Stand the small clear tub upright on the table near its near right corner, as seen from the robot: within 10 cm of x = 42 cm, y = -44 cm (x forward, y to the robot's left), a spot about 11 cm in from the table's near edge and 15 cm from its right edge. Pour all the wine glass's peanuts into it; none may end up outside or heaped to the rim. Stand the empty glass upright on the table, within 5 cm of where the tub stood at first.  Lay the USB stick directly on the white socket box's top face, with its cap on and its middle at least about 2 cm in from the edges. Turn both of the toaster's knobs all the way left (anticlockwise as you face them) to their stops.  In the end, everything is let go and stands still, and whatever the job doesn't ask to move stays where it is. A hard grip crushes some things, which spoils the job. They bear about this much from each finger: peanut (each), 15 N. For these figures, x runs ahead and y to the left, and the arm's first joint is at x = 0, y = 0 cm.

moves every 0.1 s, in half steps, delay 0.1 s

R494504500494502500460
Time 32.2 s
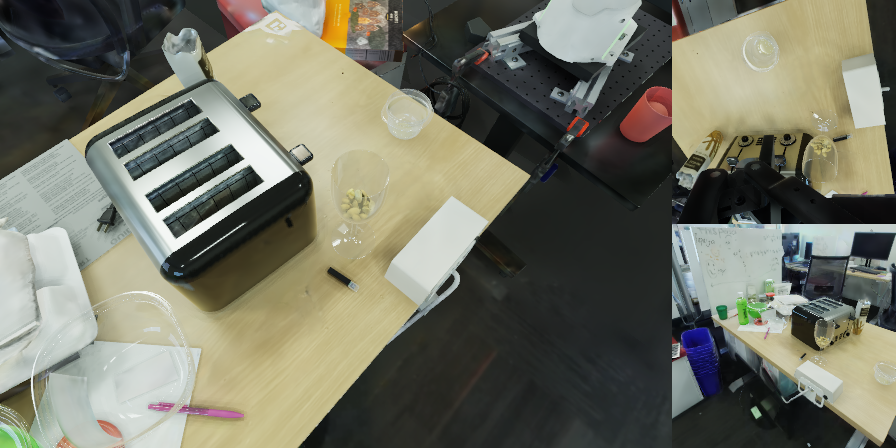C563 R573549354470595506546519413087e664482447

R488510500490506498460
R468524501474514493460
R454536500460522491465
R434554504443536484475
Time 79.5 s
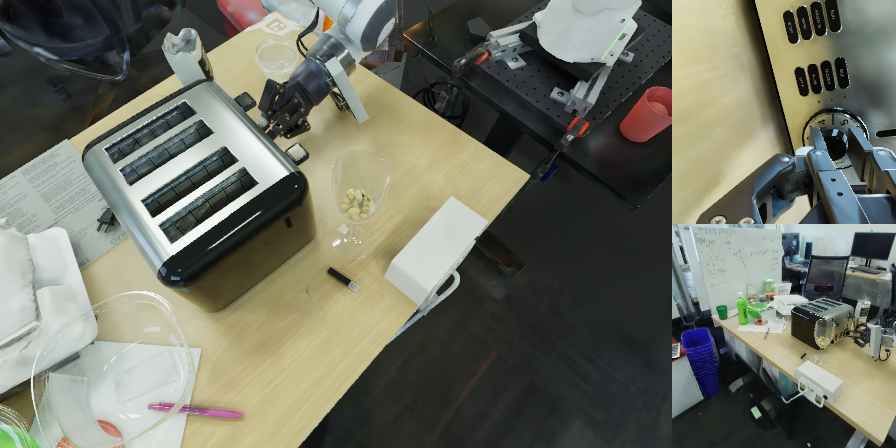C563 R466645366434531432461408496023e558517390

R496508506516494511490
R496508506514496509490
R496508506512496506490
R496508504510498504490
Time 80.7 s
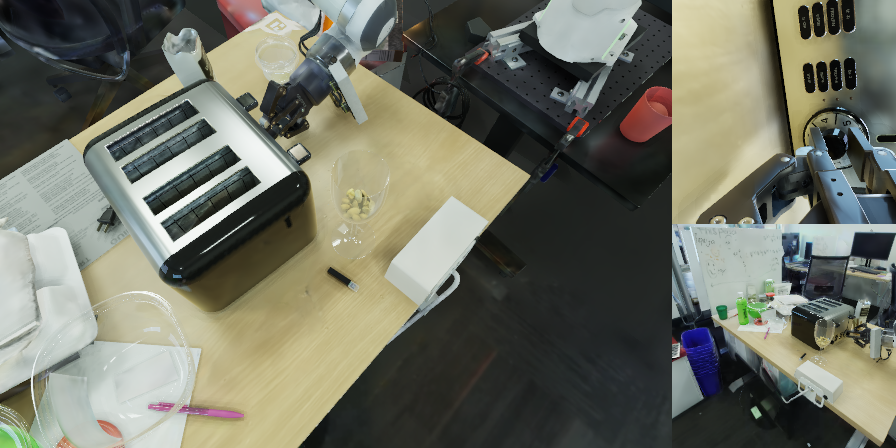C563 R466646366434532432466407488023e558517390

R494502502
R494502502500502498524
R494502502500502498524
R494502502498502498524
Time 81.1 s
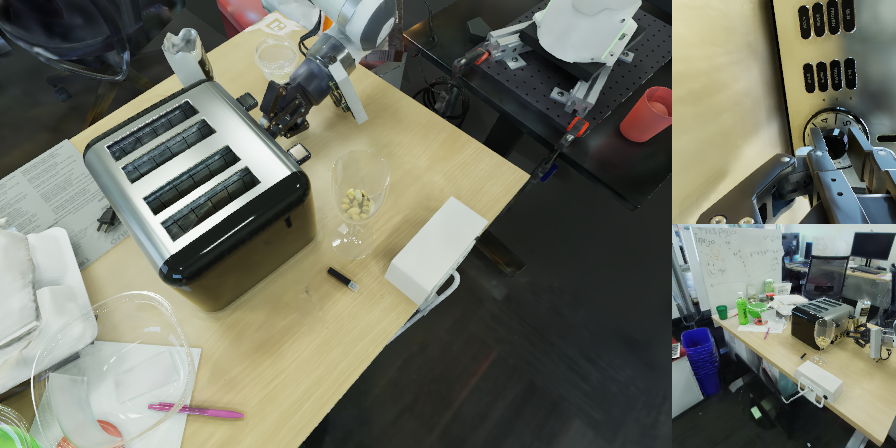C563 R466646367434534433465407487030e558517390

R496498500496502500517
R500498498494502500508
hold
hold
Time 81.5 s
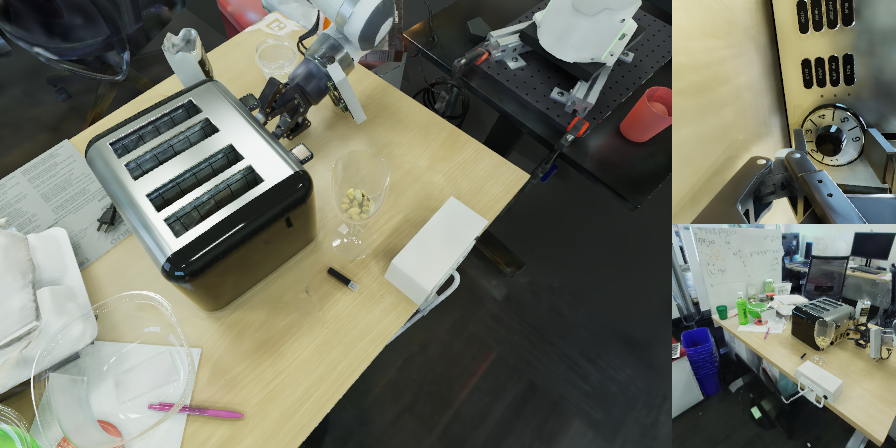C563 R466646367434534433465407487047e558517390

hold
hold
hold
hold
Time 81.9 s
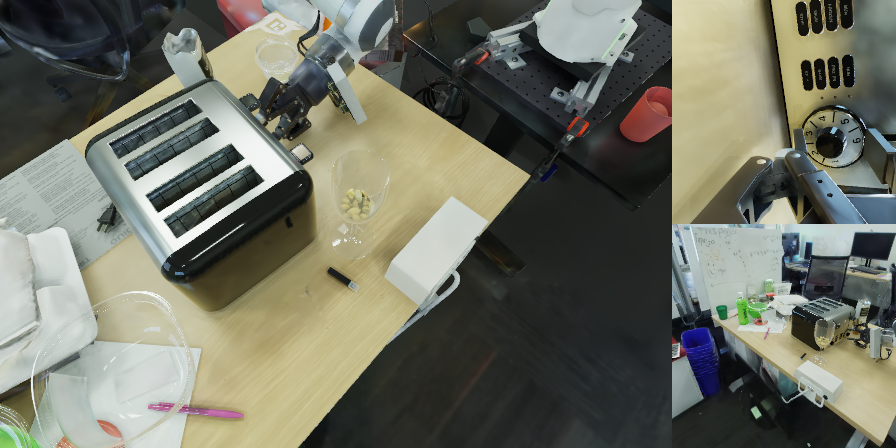C563 R466646367434533433465407488047e558517390

hold
R508494506500500498500
R517490515
R550488514499502480500
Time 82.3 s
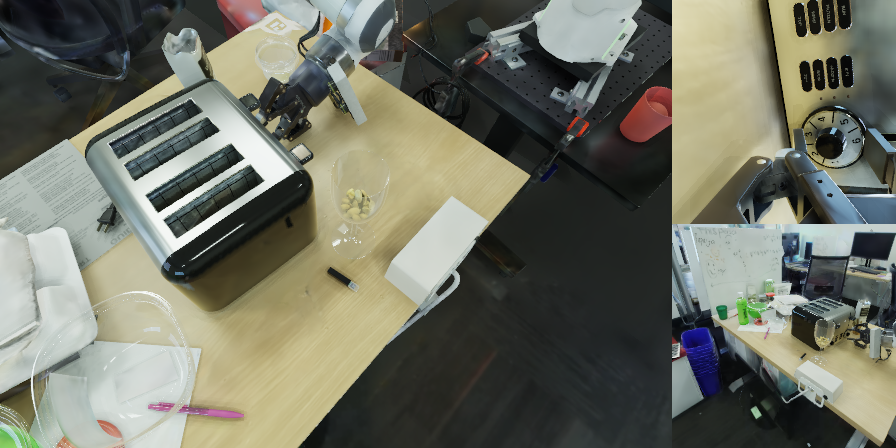C563 R466646367434532432465407490047e558517390

R580484515497504464500
R610486494494508440500
R629484473495512422500
R630484451491518414500
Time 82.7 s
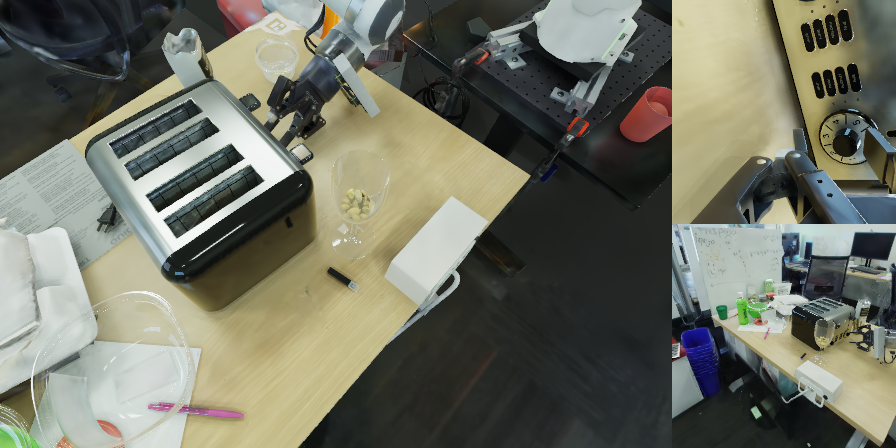C563 R476648367440544433444417497047e561512391

R626482443487522409500
R606484450473532413500e543430522
R585486463463540417500
R563488476453548422500
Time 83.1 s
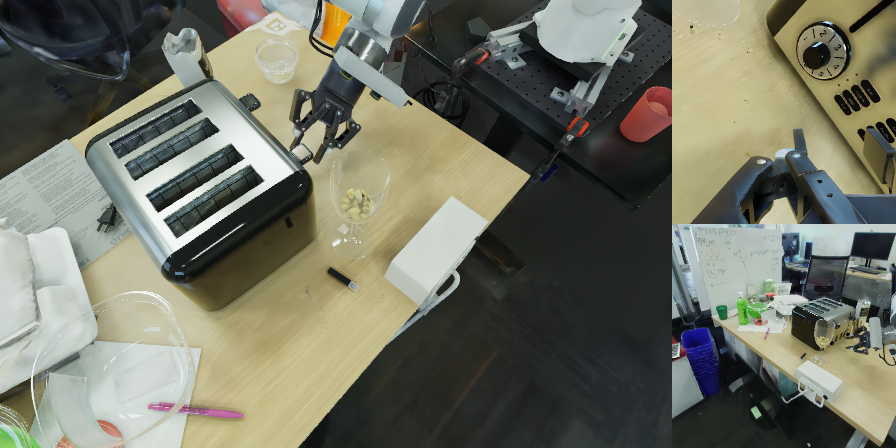C563 R490647356453558433415451517047e567503391

R548488488447552424500
R534488493441552428500
R526484491435552430500
R520480489429550429500
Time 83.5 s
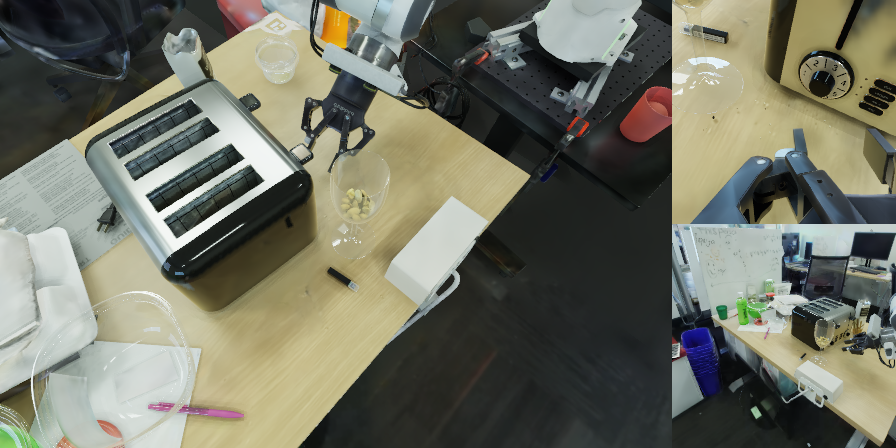C563 R494646353454553429414494551047e565502397

R516484489425548429500
R512488488422544431500
R510494488420540431500
R508498490428532439500
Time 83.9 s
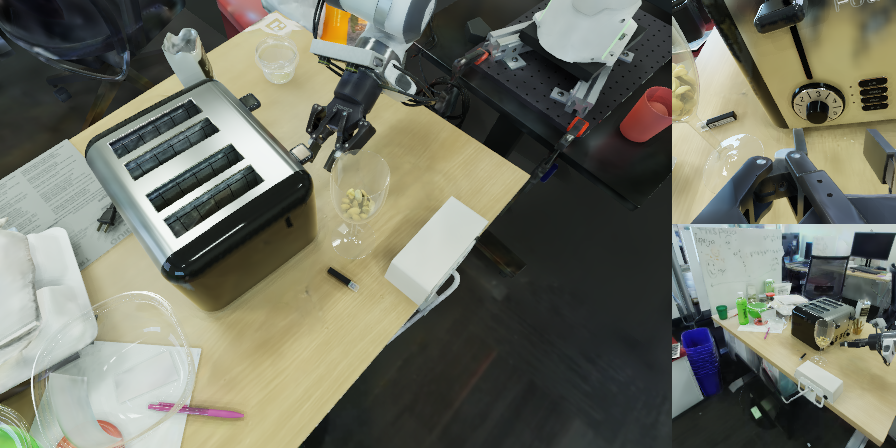C563 R494642350451538422436544563047e561504404

R508502492438524446500
R508504492453514460500
R506504492467508471500
R506504492481502481500
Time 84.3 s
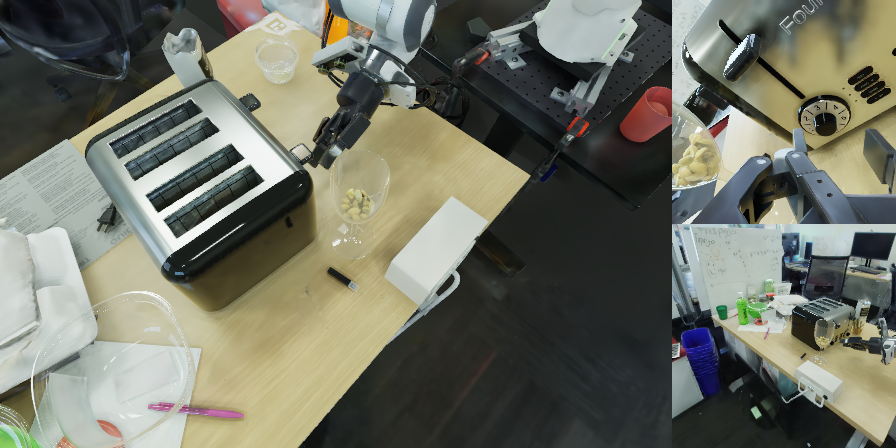C563 R494641350447527419457573553047e557508409

R506506492490498490500
R506506492496494494500
R508508494500494496500
R508508496500494496500
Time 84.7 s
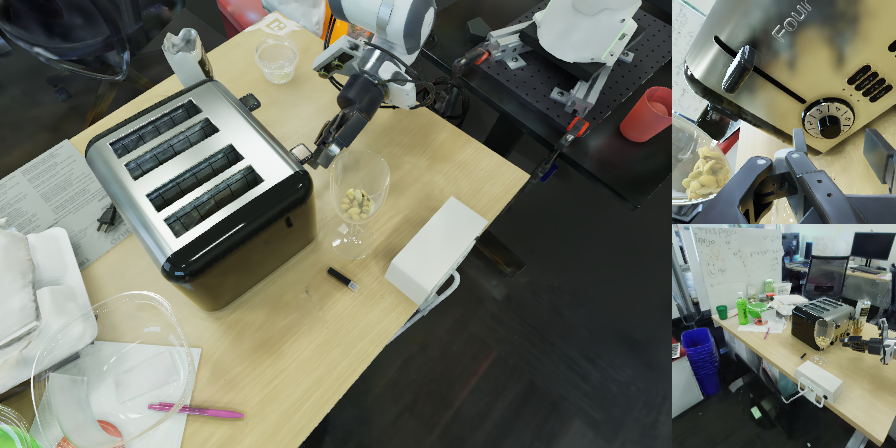C563 R493641349447525419460577550047e556509410

R508510496502494498500
R506510498
R504508500
R502506502
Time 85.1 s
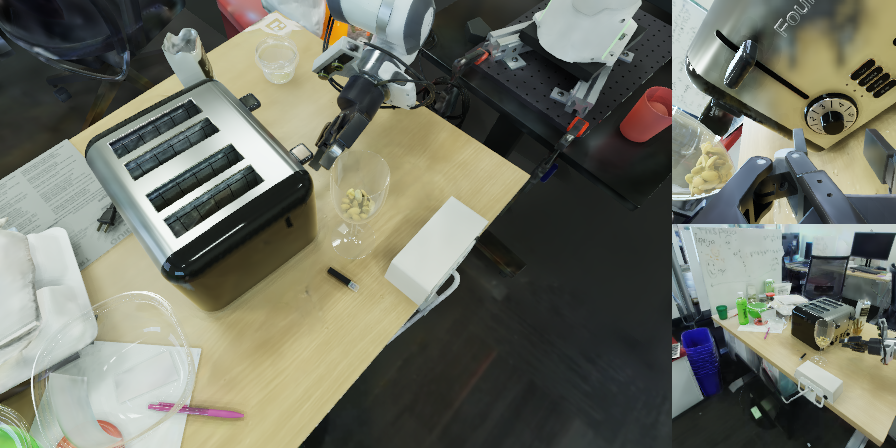C563 R494642349449525418459577549047e556509410

R500504502
hold
hold
hold
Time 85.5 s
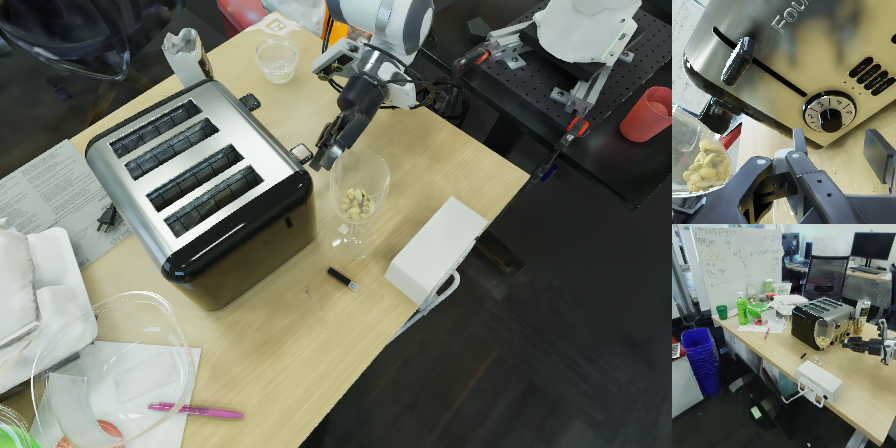C563 R494642349449526418459577549047e556509410

hold
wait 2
R496502494
R490504488
R483510477
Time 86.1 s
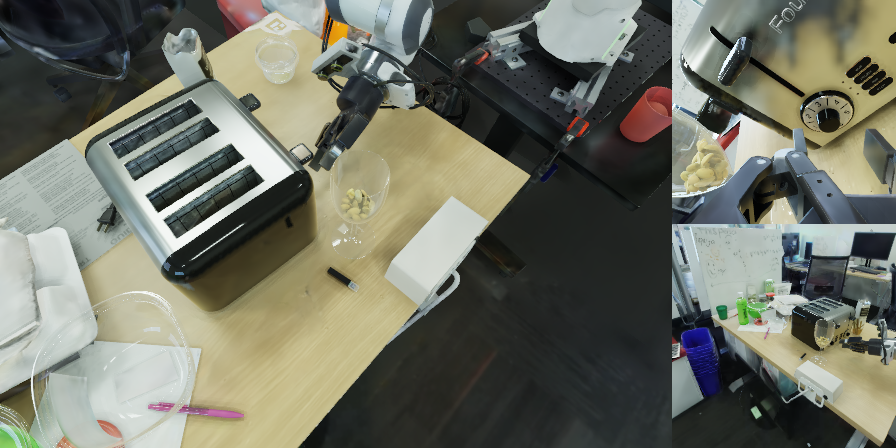C563 R494642349449526418459577549047e555510410

R477514467
R475518463
R473520461
R475520465
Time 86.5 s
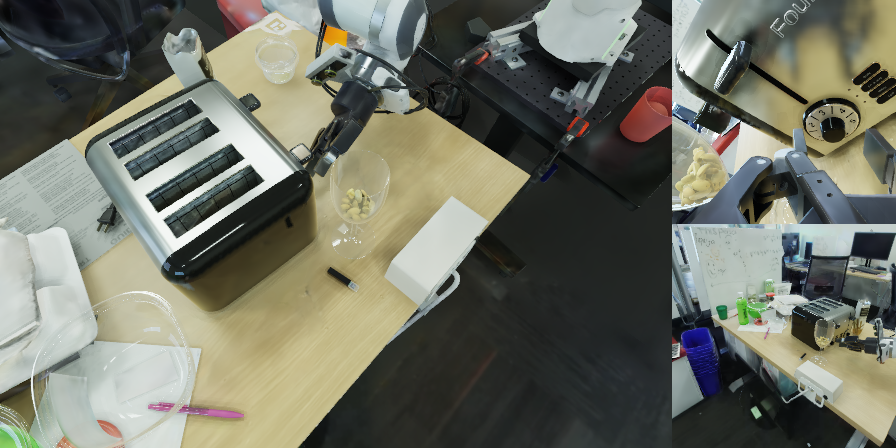C563 R491643345450526417458577549047e555511409

R477518469
R483516477
R485514483
R488512490
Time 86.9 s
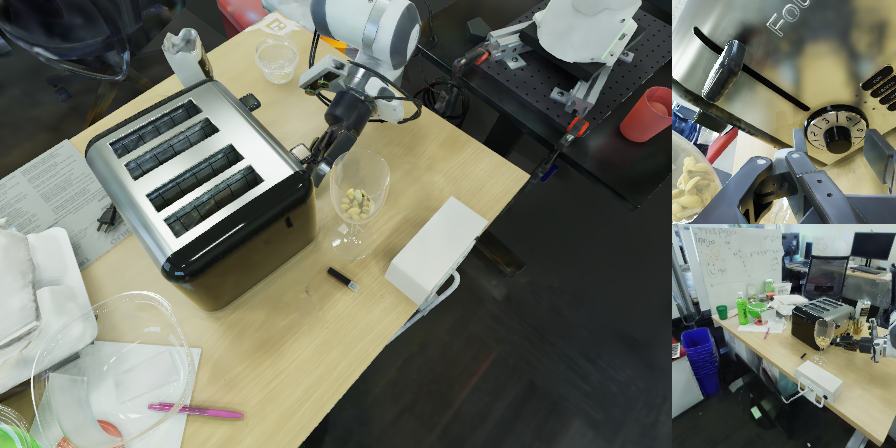C563 R489645341451526417458577549047e554513407

R492508494
R494506496
R496506496
R496506496
